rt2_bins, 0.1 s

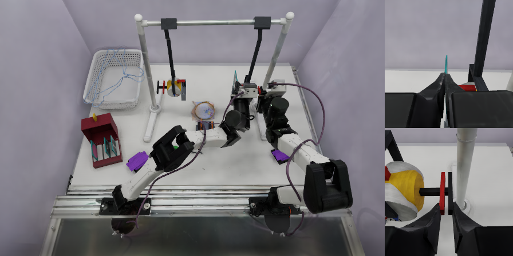R 412 -266 194, 99 -1 -17, 0 -100 2, 17. L 418 -150 271, 95 1 30, 0 -100 3, 2. Camera -177 35 956, 50 0 -87, 0 -100 0

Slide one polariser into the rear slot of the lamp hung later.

0 128 128 128 128 128 128 255 128 128 128 128 128 129 255
